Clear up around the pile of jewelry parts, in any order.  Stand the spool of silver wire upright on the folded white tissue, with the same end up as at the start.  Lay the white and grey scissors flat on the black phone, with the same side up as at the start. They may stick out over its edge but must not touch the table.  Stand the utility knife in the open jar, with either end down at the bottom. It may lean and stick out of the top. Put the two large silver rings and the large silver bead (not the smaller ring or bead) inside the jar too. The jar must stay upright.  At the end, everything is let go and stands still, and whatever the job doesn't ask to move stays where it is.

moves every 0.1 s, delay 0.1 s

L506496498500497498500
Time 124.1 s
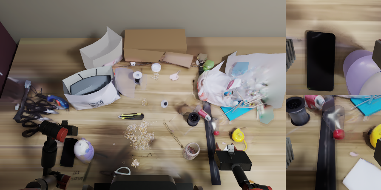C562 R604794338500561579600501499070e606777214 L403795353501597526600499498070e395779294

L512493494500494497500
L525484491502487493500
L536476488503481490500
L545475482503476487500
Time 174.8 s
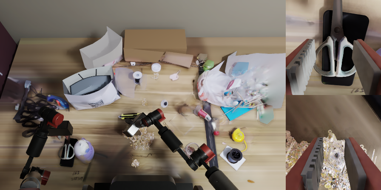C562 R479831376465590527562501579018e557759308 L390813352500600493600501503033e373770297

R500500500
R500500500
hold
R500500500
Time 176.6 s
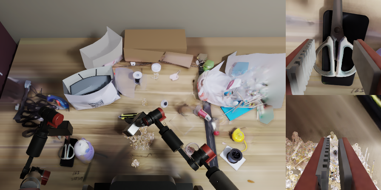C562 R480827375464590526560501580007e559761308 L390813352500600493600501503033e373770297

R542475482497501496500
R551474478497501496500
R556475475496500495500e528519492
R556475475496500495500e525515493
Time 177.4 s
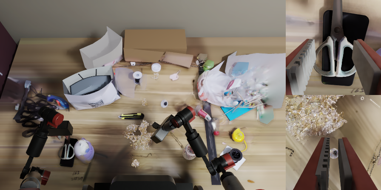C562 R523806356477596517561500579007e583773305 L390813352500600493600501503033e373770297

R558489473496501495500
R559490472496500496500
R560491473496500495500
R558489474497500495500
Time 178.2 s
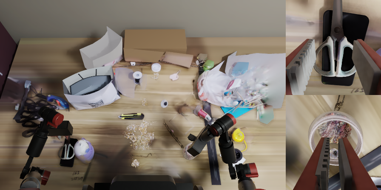C562 R566797336489599508562501579007e606776301 L390813352500600493600501503033e373770297

R503507499
R501502499
hold
hold
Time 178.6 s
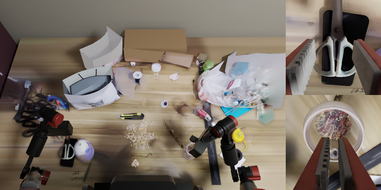C562 R568799335489599507562501579007e609778298 L390813352500600493600501503033e373770297

R499507501
R498513501
R498524501
R497532502
R497535501
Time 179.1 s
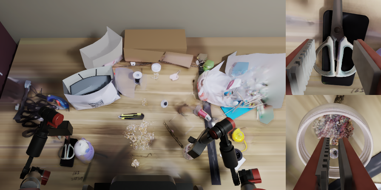C562 R566807336489599508561501579007e610780294 L390813352500600493600501503033e373770297

R497535502
R499527501
R499519500
R499509500500500500505
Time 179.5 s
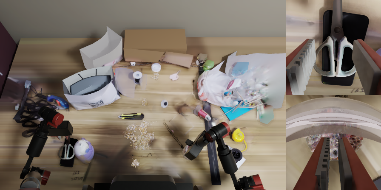C562 R565819337489599507562501579007e612783287 L390813352500600493600501503033e373770297

R500502500500500500505
hold
hold
hold
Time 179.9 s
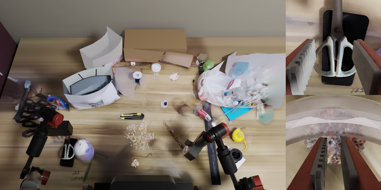C562 R565821337489599507562501579011e612783286 L390813352500600493600501503033e373770297

hold
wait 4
R501491499
R501483498
R503466497
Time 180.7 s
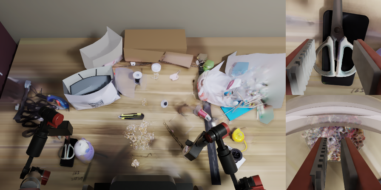C562 R566819336490599507561501579011e611782288 L390813352500600493600501503033e373770297

R505452497
R502456500
R499463501
R494480505499508502500
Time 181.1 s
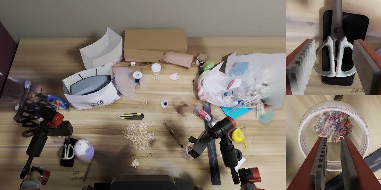C562 R567801335490599507561501579011e608778296 L390813352500600493600501503033e373770297

R489492509498516505500
R477504517497526508500
R466511526495536511500
R461514529494539513500
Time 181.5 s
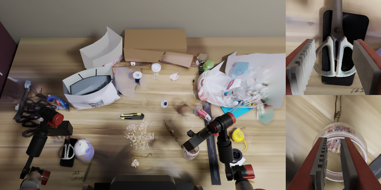C562 R560799341483598508583510555011e600778299 L390813352500600493600501503033e373770297

R460515530494540513500
R459515530491540513515
R459514529488539514515
R460514529487538514524
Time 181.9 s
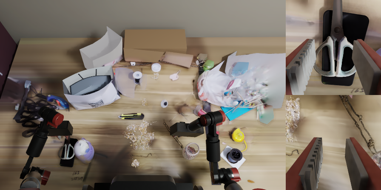C562 R543805355469595510595531495023e584778296 L390813352500600493600501503033e373770297

R459514530486538515517
R459514530486538515526
R460513531486538514517
R459514531484537515519
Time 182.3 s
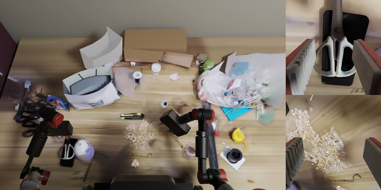C562 R526812368456589513565541437056e570774296 L390813352500600493600501503033e373770297

R459513531483536515510
R459513530481535516500
R460513530479534517500
R463513528480531515500
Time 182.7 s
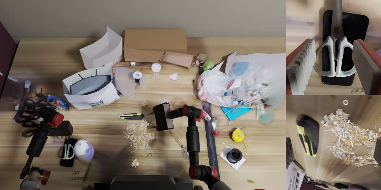C562 R508818381444581516511526404070e561767300 L390813352500600493600501503033e373770297

R467509527482528514500
R477506520488519510500
R486503512493511506500
R494502506497506503500
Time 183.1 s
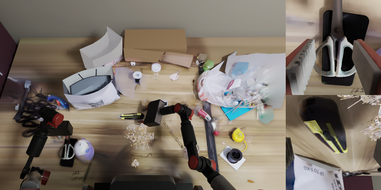C562 R496822390436575519474502403070e560761307 L390813352500600493600501503033e373770297

R498500501
R500500500
hold
hold
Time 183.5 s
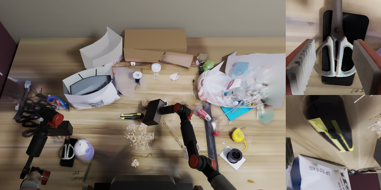C562 R495822391436574520470500404070e561760308 L390813352500600493600501503033e373770297

R496503502
R493505504
R491511506500501500500
R490517508500502500500
R494515505
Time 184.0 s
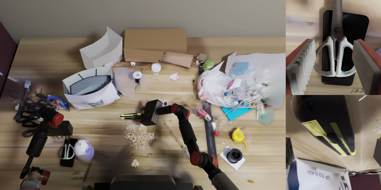C562 R491827393436574520470500405070e563757311 L390813352500600493600501503033e373770297

R499511502
R500506501
hold
hold
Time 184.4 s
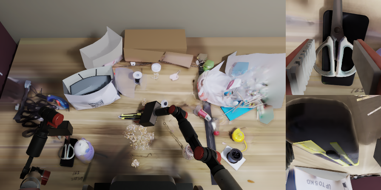C562 R490831393436574520469499405070e566755315 L390813352500600493600501503033e373770297

hold
hold
R500501500
R500502500
R500503500
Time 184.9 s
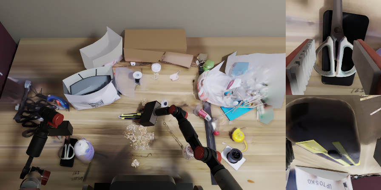C562 R490831393436574521469500405070e566754316 L390813352500600493600501503033e373770297

R501503500
R501503501
R500503500
R500500500
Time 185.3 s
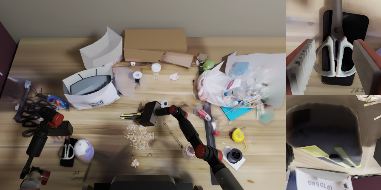C562 R490832394436574521469500405070e567753317 L390813352500600493600501503033e373770297

R500500500
hold
hold
R500500500500500500460
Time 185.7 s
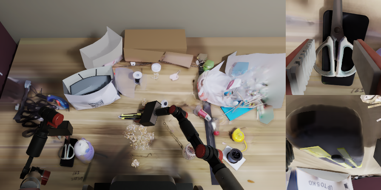C562 R491832394436574521469500405070e568753317 L390813352500600493600501503033e373770297

R500499500500500500460
R500499500500500500462
R500500500500500500472
R500500500500500500473
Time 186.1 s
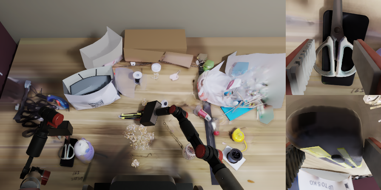C562 R491832394436574521469500405050e567754316 L390813352500600493600501503033e373770297

R500500500500500500473
hold
R502491499
R503484497
R515474492505496498490
R527466486510492495490
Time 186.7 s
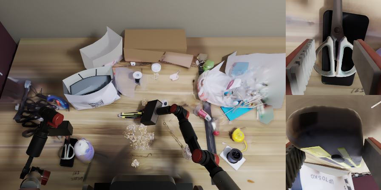C562 R493826394436574522469502405050e563758311 L390813352500600493600501503033e373770297

R539465479515489493490
R547467476519486492490
R549466477520486492490
R548466475519486491490
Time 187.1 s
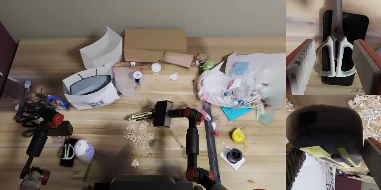C562 R511811385440574529489528405050e559769295 L390813352500600493600501503033e373770297

R546464472521484488490
R544464472522482485490
R543462471523481483490
R541461469524481482490
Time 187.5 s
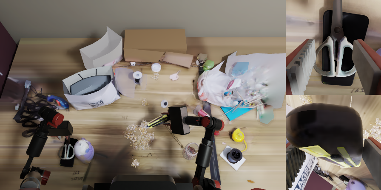C562 R531795374445574539521557420050e566778287 L390813352500600493600501503033e373770297

R541461468524481482490
R540460469524481482490
R535466471521483484490
R532471471519485486490
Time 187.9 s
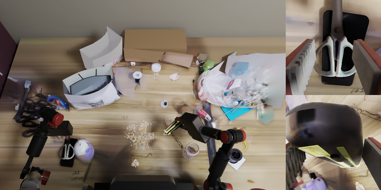C562 R548778360452571551556570455050e580783285 L390813352500600493600501503033e373770297

R526479473517486485490
R521486475516487482490
R522487468519484478490
R525486460523481474490
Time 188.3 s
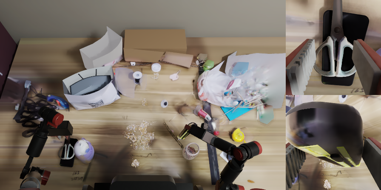C562 R558769348457568560580560489050e593785284 L390813352500600493600501503033e373770297

R520492468518485479490
R513497478513489484490
R507504488507494492490
R504510495
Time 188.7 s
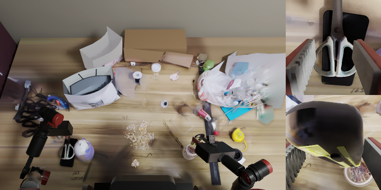C562 R566766336463563568592534519050e607786277 L390813352500600493600501503033e373770297

R502507498
R500502499
hold
hold
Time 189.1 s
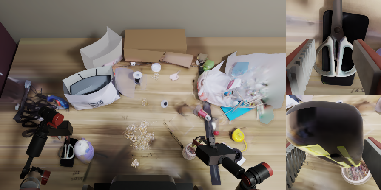C562 R566768335463564568592534519050e609787269 L390813352500600493600501503033e373770297

R500505500499500498490
R500509500498500496490
R499515500499500497490
R500519500
R500522499
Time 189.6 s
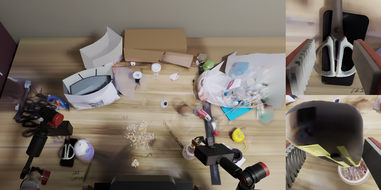C562 R566773336465565567593530519049e610788265 L390813352500600493600501503033e373770297

R500521500
R500524500498500499490
R500528499497500499490
R499529500497500499490
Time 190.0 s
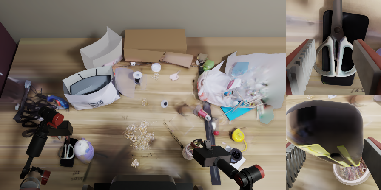C562 R566783336466567566594530518049e613787249 L390813352500600493600501503033e373770297

R499531500496500498490
R499526501496500498490
R500520501497500499490
R500510501499500499516
